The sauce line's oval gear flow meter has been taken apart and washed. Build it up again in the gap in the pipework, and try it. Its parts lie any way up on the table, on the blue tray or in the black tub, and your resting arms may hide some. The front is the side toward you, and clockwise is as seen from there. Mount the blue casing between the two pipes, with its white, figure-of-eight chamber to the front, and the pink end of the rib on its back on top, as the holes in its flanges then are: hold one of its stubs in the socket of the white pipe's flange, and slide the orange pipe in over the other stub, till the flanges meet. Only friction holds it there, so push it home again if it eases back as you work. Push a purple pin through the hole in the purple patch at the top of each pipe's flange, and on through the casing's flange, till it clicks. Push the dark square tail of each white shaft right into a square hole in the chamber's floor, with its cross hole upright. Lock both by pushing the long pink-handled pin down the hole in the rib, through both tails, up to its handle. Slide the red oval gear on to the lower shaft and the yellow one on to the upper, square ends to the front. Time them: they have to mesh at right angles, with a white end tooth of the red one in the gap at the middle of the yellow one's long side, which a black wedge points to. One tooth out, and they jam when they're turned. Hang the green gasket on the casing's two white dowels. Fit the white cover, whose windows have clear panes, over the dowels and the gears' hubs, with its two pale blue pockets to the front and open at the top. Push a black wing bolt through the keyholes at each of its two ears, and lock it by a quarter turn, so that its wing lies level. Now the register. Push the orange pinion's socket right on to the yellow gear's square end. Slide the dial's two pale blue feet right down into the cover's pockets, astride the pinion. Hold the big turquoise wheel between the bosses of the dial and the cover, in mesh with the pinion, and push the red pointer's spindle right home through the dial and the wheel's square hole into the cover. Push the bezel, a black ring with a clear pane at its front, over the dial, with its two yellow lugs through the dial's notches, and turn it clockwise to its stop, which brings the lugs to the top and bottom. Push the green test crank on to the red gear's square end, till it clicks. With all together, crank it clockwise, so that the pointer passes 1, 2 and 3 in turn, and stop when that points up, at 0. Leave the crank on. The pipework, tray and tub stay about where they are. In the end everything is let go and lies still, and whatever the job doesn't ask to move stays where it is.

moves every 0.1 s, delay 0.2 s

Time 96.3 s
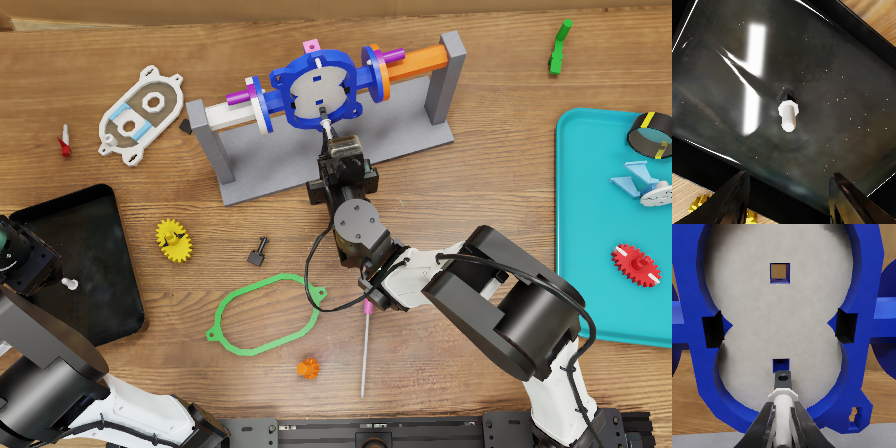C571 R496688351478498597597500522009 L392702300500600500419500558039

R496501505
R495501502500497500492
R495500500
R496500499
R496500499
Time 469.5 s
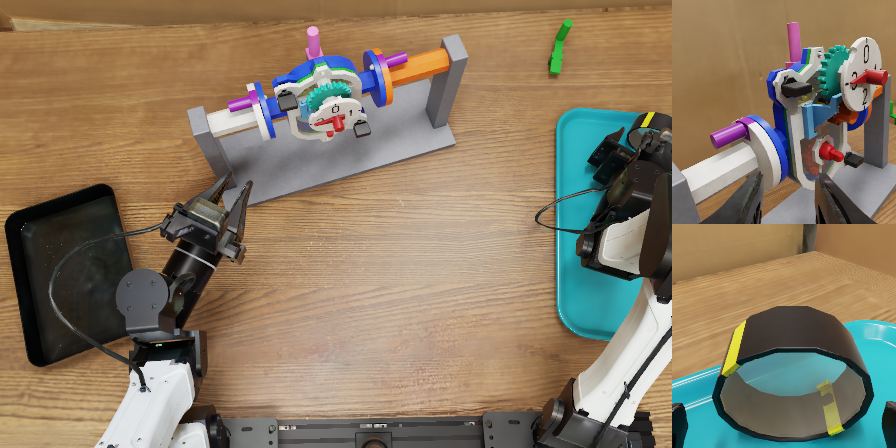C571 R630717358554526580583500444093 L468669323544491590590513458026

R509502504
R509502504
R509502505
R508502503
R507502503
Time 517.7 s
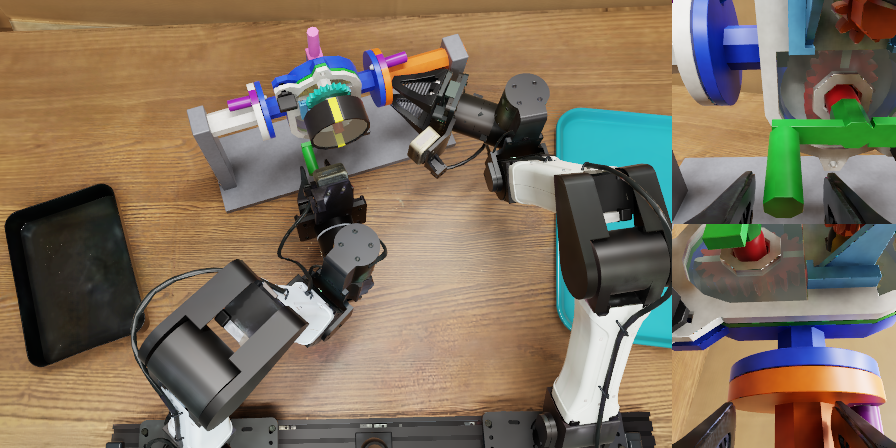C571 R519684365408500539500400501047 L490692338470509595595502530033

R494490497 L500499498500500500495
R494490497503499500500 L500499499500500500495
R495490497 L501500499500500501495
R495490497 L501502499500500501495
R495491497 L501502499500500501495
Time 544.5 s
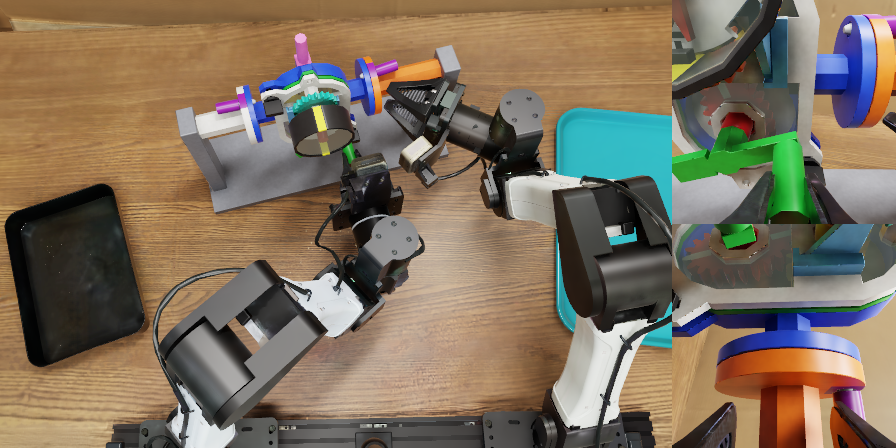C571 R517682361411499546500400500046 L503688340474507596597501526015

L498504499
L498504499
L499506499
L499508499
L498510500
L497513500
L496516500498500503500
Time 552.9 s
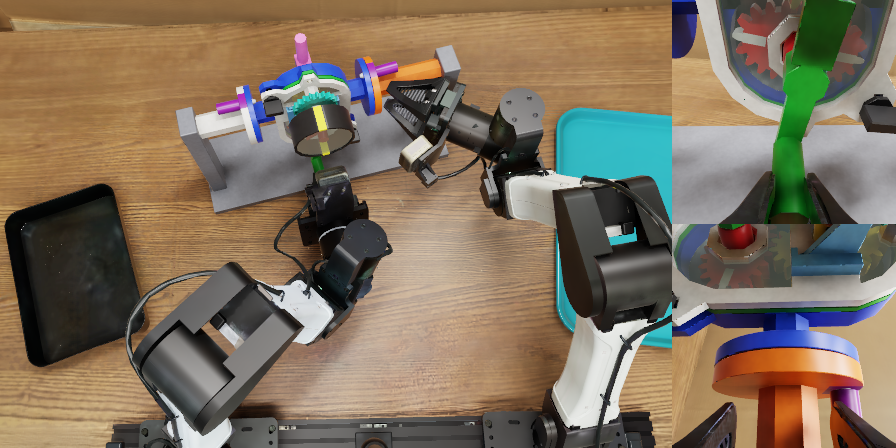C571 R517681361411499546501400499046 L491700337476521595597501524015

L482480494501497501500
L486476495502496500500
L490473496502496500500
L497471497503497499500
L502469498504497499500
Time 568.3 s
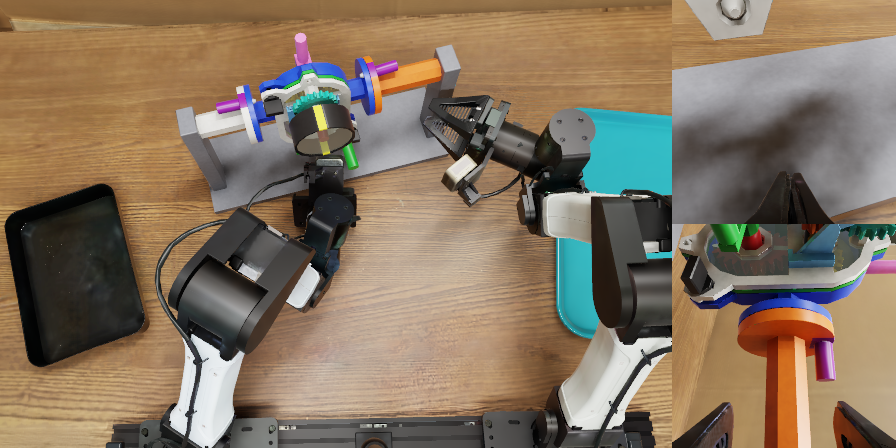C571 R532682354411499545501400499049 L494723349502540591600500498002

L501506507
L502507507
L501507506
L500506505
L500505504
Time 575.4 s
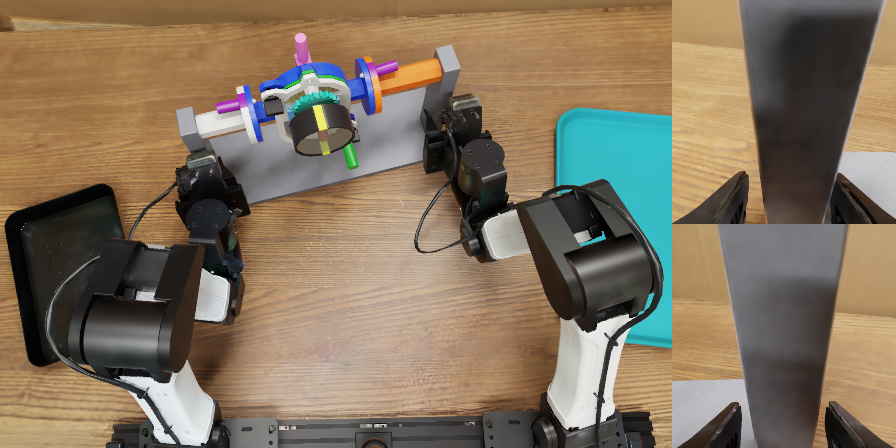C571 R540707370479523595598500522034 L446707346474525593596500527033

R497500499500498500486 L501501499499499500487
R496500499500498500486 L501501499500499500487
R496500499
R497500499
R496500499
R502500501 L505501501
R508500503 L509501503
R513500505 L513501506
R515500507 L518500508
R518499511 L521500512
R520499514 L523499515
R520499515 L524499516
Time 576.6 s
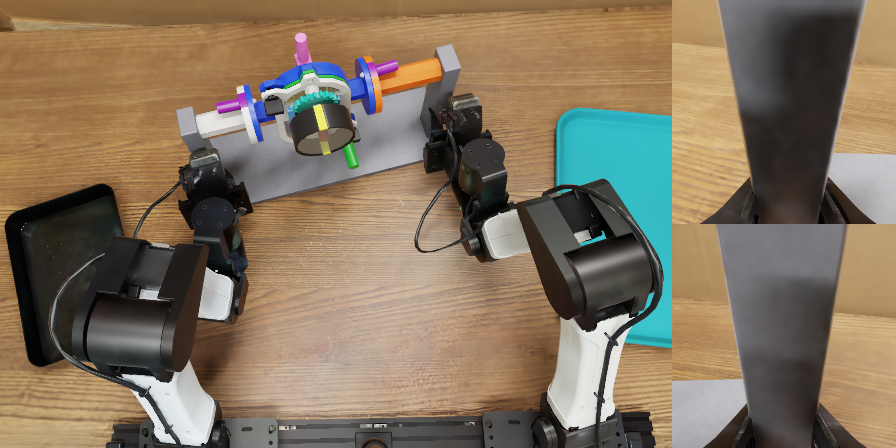C571 R541707371477523595597500523027 L446707347471525593596501530025

R520498515 L524498515500503498490
R519498515 L522498514500504498490
R518498515500503500490 L522498514500505498490
R517498515501504500490 L521498513501505499490
R516498514501504500490 L520498512501505499490
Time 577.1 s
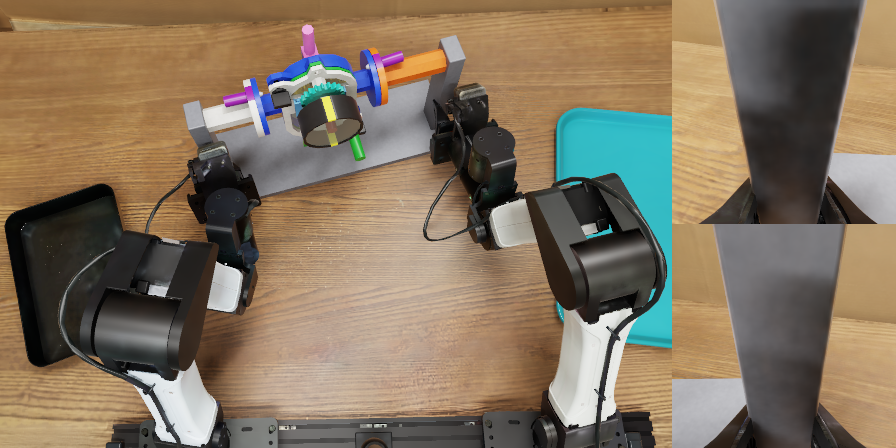C571 R543707375474523594596500527026 L449707349468525591595501532026

R516498512501505500490 L519499511501506499490
R516498510500505500490 L519499510500506499490
R511498507500505500490 L514499507500506499490
R507498505500505500490 L510499505500506499490
R504498503500505500490 L507499503500506499490
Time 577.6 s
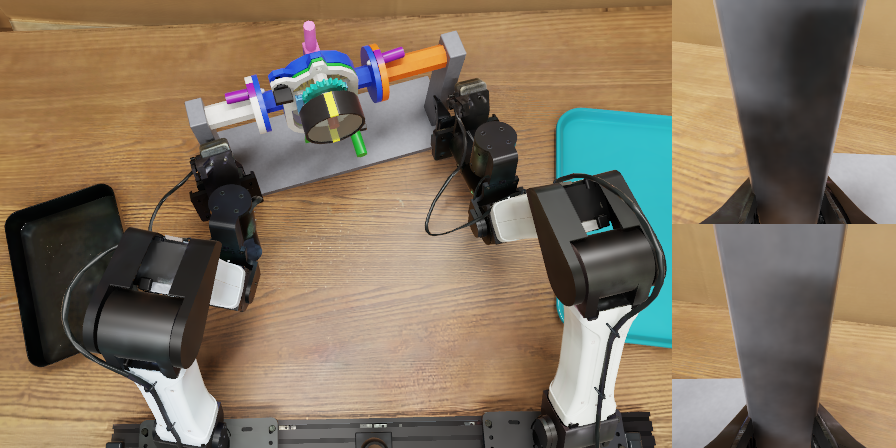C571 R543707376473523594596500527026 L449707350468525591594501533026

R504499503500505500490 L506499502500506499490
R503499502500506500490 L505500501500506499490
R501499501500506500490 L504500499500507499490
R498500500500506500490 L502500497500507499490
R496500499500506500490 L500501495500506499490
R496500498500505500490 L499501495500505499490
R496500498500504500490 L499501495499504499490
R496500498500504500490 L499501495
R496500498500504501490 L499501495
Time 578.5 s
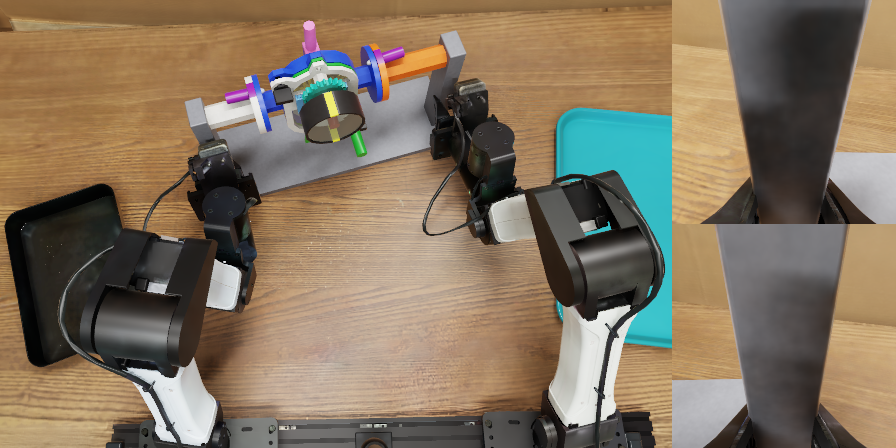C571 R543707376475523594597500526027 L449707350472525593596500529025

R496500498500503500490 L499501495
R496500498500503500490 L499501495
R496500498500503500490 L499501495
R496500498 L499501495
R496500498 L499501495
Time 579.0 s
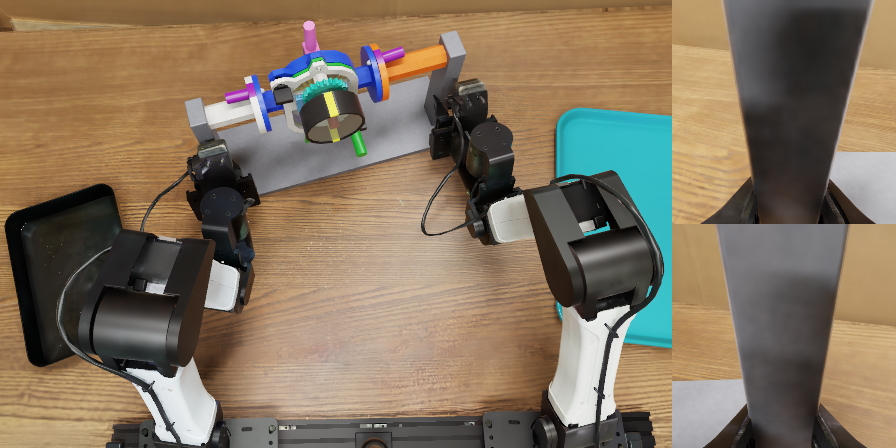C571 R543707376476523594597500524027 L449707350473525593596500528025

R496500498 L499501495
R496500498 L499501495
R496500498 L499501495
R496500498 L499501495
R496500498 L499501495
R500500499500501500526 L500500497500500500527
R503500501500500500526 L501499500500499501527
R504500501500499500517 L501498501501499501518
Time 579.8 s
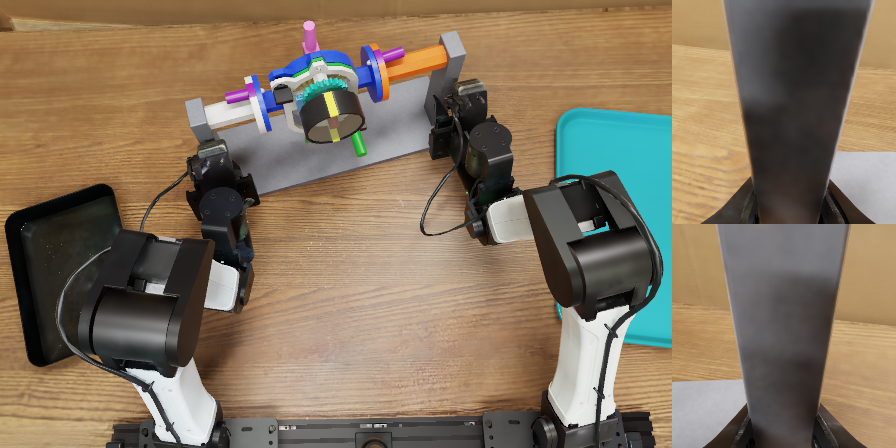C571 R543707376477523595597500523031 L449707350474525593596500527029

R507500502 L501497502
R508499496 L503496496
R509498490 L504495489
R511493477 L507489477
R513488466 L510481469
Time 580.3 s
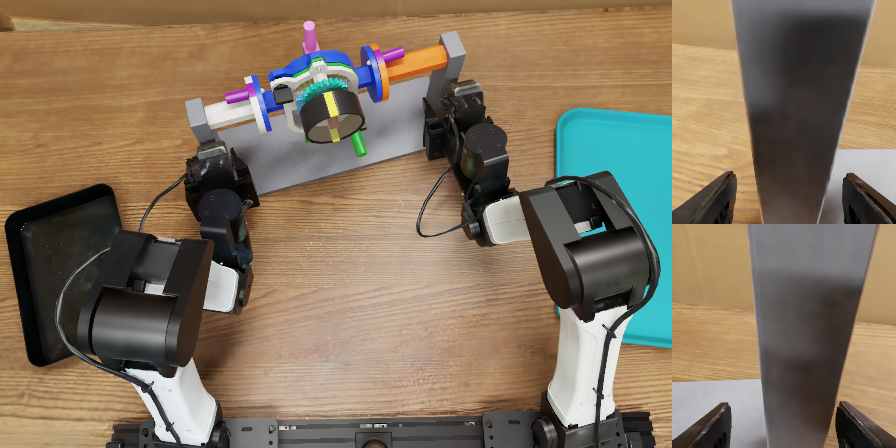C571 R542707376477523595597500523051 L449707349474526593596500527051

R511479473 L510482476
R511465472504499501500 L508478472501497500500
R512461465 L508475466499496500500
R512463465 L508468468503496499500
R509468472 L504469477505495498500
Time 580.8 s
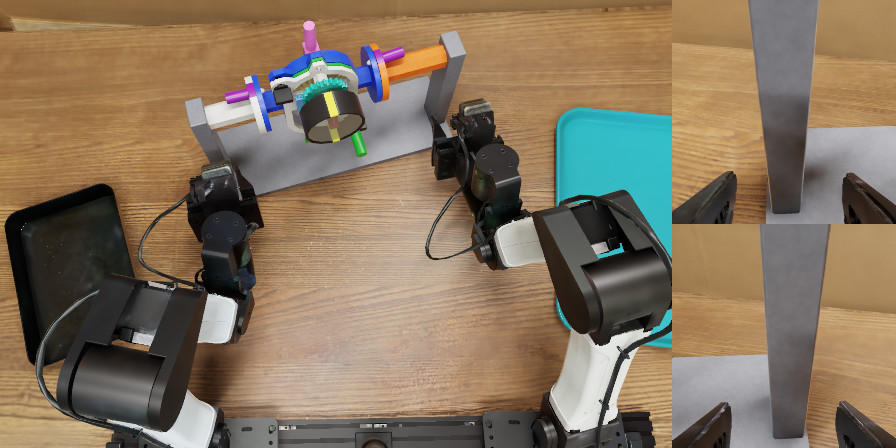C571 R545705365478525594597500523051 L453702338476528593597502524051

R507484482 L500487486502494499500
R505495488 L498496492501495499500
R504499492 L498501495500495500500
R504499493 L499501496500496500500
R504498493 L499501496500497500500
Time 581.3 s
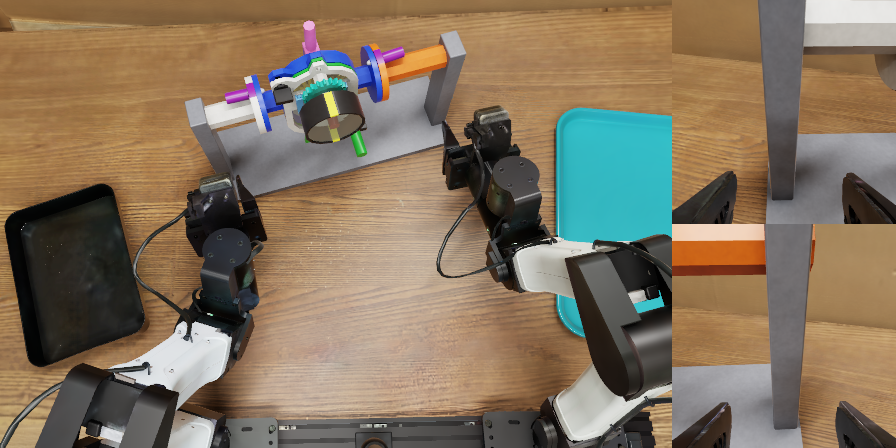C571 R547695358477522595597500523051 L455693331476525594597500525051

R504498493 L499501496
R503497496 L499501497
R502498498 L499500498
hold
hold
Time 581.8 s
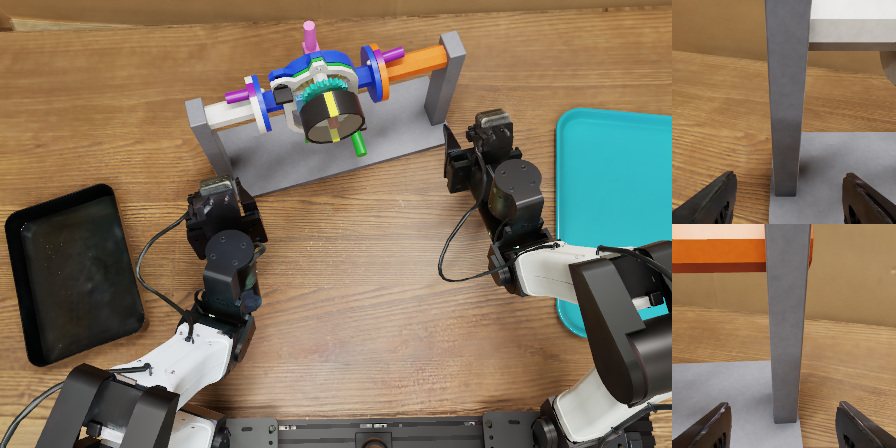C571 R547695356477522595597500523051 L455694331473525593596500527051

hold
hold
hold
hold
hold
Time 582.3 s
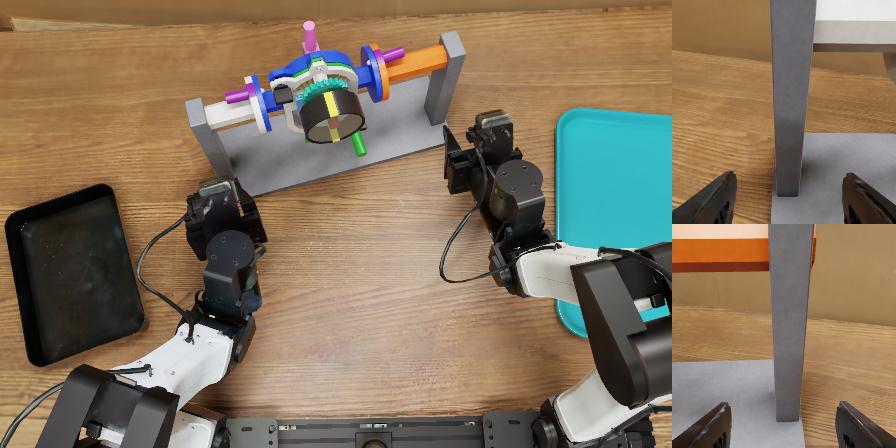C571 R547695356476523595597500524051 L454693330473524593596500528051

hold
hold
hold
hold
hold
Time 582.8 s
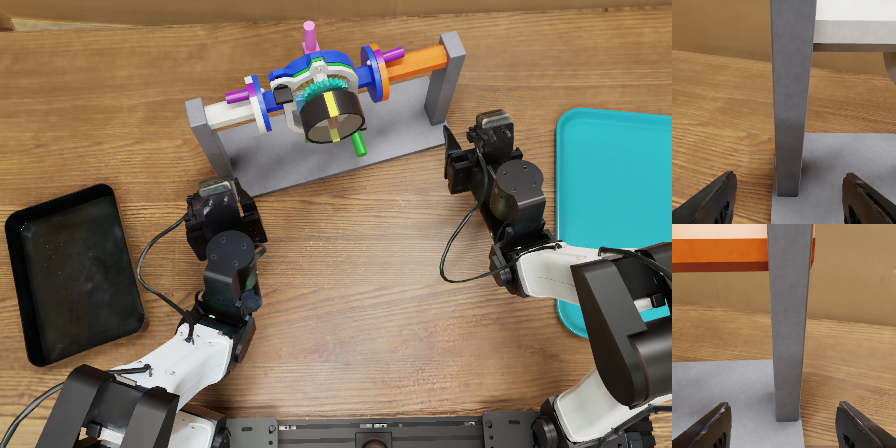C571 R547695356476523595597500524051 L454693330473524593596500528051

hold
hold
hold
hold
hold
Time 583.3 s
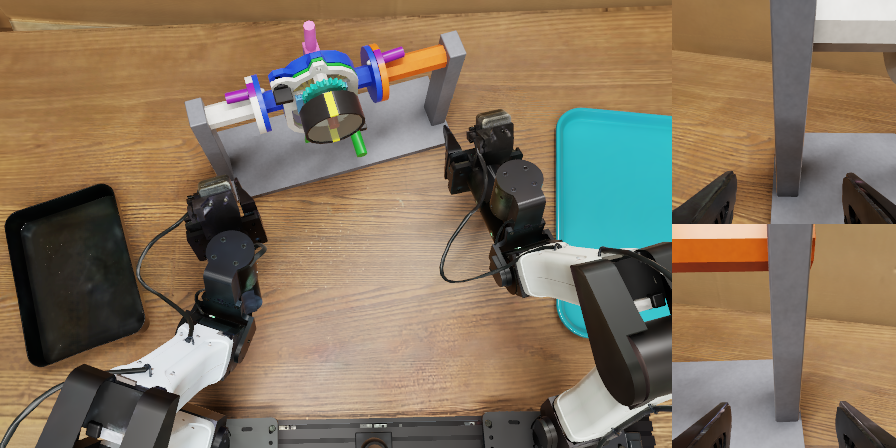C571 R547695356476523595597500524051 L454693330473524593596500528051

hold
hold
hold
hold
hold
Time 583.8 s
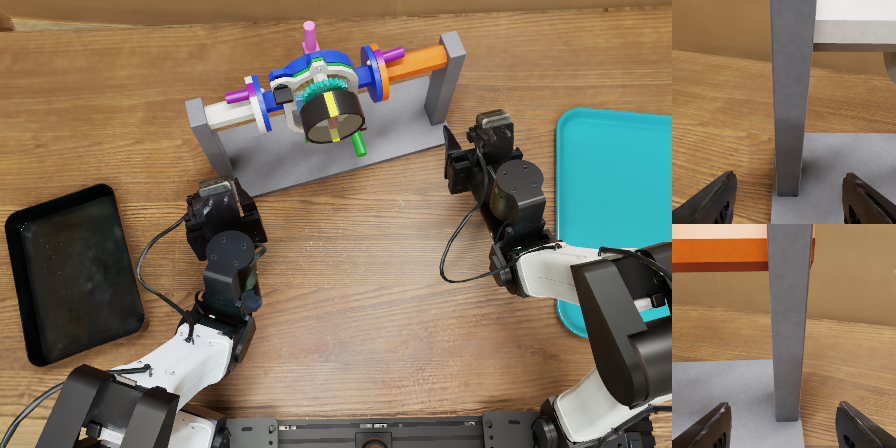C571 R547695356476523595597500524051 L454693330473524593596500528051

done
